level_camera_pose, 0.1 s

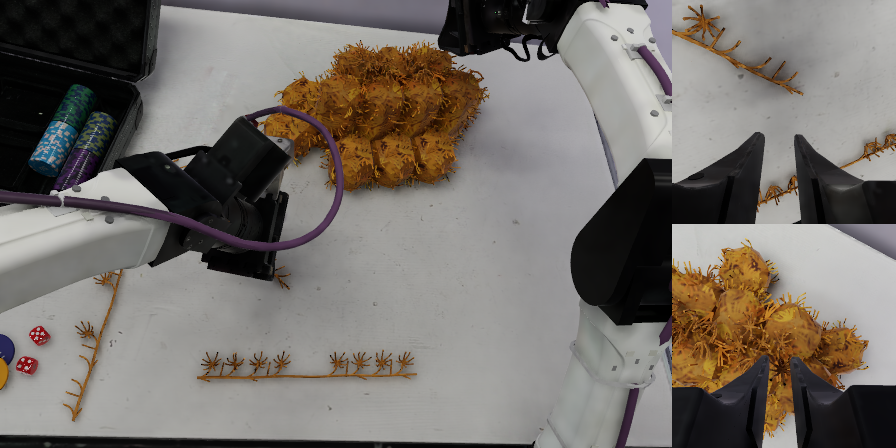R 224 526 584, -36 64 67, 88 1 47, 17. L -9 646 287, 33 88 33, 93 -26 -25, 25. Camera 717, 11 87 48, 99 -13 0
R556631396464564567588501547017 L498661322533588533593474475025

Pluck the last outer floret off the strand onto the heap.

R556631396464564567588501547002 L511656311557575533571474435027
